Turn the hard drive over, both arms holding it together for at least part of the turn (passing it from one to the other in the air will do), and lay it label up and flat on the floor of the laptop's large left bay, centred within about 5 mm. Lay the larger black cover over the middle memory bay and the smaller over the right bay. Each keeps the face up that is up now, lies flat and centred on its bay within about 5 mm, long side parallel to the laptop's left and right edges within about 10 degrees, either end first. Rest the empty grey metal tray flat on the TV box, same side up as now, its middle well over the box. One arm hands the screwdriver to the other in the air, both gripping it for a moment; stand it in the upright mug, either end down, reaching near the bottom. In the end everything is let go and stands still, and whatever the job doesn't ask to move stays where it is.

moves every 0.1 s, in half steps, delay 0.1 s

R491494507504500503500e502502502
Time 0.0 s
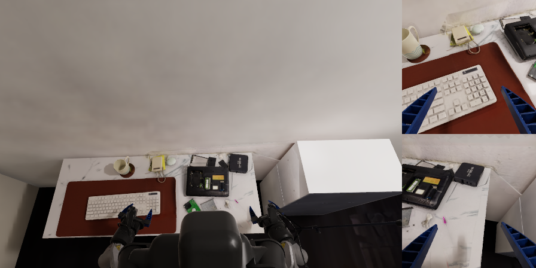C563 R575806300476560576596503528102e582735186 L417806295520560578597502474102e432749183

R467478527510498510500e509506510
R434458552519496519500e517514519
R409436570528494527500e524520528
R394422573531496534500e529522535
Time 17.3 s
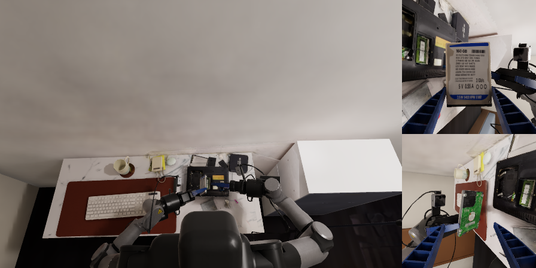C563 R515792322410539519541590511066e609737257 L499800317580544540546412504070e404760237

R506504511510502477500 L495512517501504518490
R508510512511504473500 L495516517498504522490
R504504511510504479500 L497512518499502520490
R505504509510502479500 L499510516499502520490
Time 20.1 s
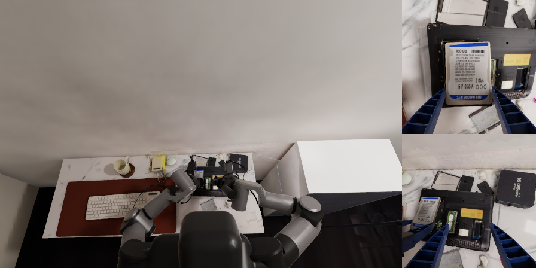C563 R526801336481583553598513514065e601731279 L491821333519595526598480500070e431760272

R501502504503500492500 L501504506499502508490
R501502504503502492500 L501504506499502508490
R501502506503502492500 L501504506501502506490e505488519
R499502506503500492500 L499504506501500506490e501488518
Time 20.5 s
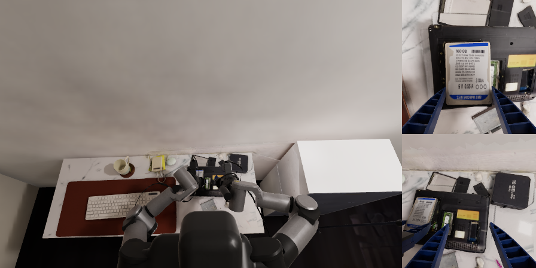C563 R527801337486583555599507514065e598732281 L490822334515596525599485500070e433759275

R501502506503500492500 L497504508499500508490
R501502504501502492500 L499504506499502508490
R501504504501502492500 L501504504501502506490
R499502504 L501504504
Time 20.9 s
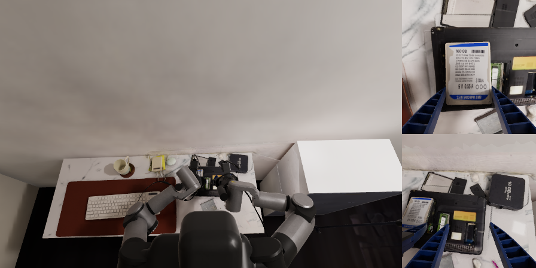C563 R527802338492582556599502512065e596734282 L490823335510596525600490499070e434757277

hold
hold
hold
hold
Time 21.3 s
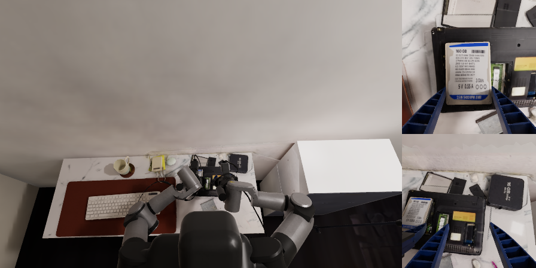C563 R527802338492582556599501513065e595734283 L490824336509596525600491499070e435757278

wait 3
L498502500499500504490
L496504499499500508490
L496506499499502508490
L494508499499502508490
L494508499499500508490
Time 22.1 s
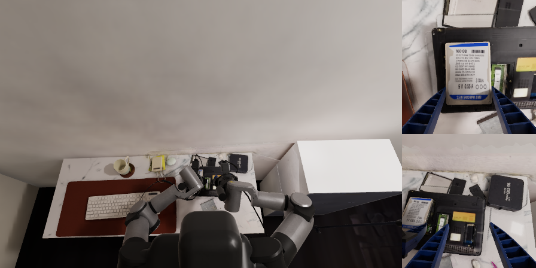C563 R527802338492582556599501513065e595734283 L489825336505597524600495499070e436756279

L494506499501500508490
L496504499
L498506498e496492510
L498508500e496492510
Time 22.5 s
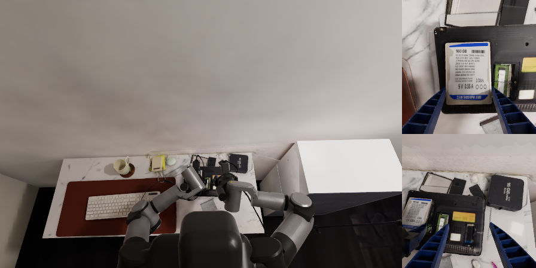C563 R527802338492582556599501513065e595734283 L489826335502597524600498499070e437756279

L494508501
L496510499
L496510499
L496510499
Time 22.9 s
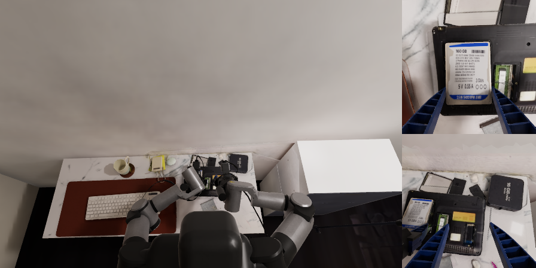C563 R527802338492582556599501513065e595734283 L488827336502597525600499499070e437755280

L498510500
L498510498
L498510498
L500510498
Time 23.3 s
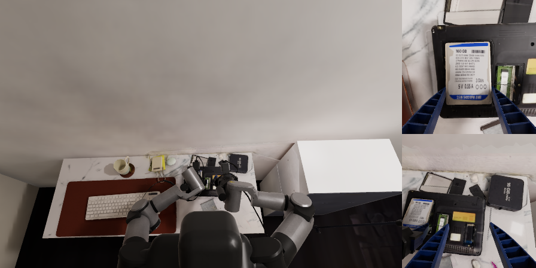C563 R527802338492582556599501513065e595734283 L488829336502597525600499499070e437756280

L498510498
L498510498
L498510498
L498510498
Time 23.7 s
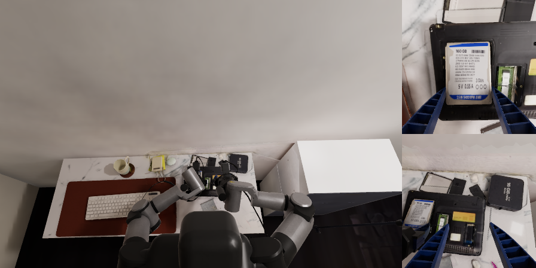C563 R527802338492582556599501513065e595734283 L488831336502597525600499499070e438756279

L498510498
L498510498
L500508498
L498506498
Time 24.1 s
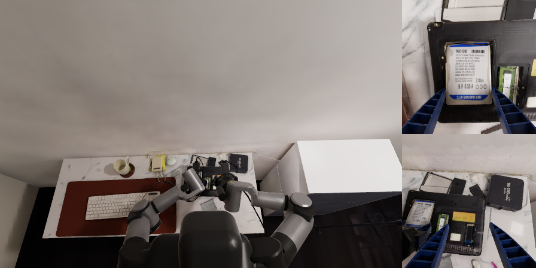C563 R527802338492582556599501513065e595734283 L489832336502597525600499499070e438756279

hold
hold
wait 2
L498502500498500502514
L498500500500500502508
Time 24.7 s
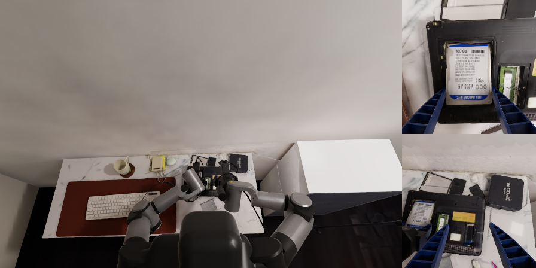C563 R527802338492582556599501513065e595734283 L489833335501597524600499498071e438756279

L498500500500500500505
hold
hold
hold
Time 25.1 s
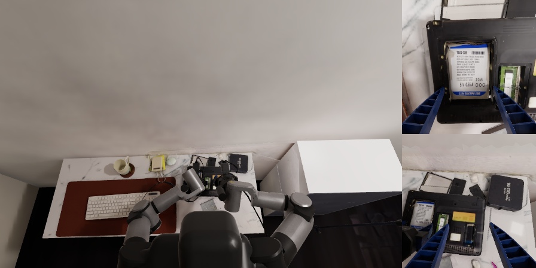C563 R527802338492582556599501513065e595734283 L488833335501597524600499498077e438756279

hold
L500484502
L500470502
L495440495500500500468
L486420486500500500468
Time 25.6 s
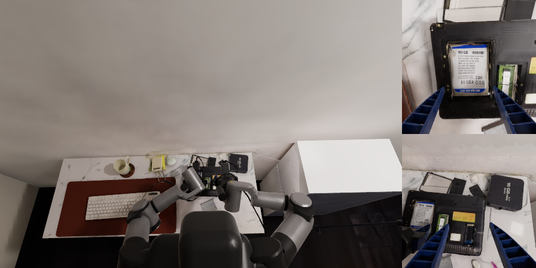C563 R527802338492582556599501513065e595734283 L487827334501597523600500499065e436754281

L491446492502500498481
L491482505504504503500
hold
hold
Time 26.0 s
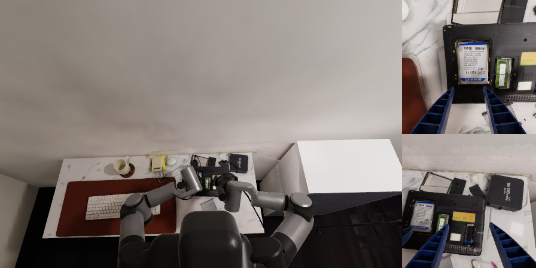C563 R527802338492582556599501513065e595734283 L486820333501597524600499498046e430749285

hold
L501500496e498502498
L500506488495502495500e493506493
L498512475486504489500e486510486
L498516465480504485500e481516479
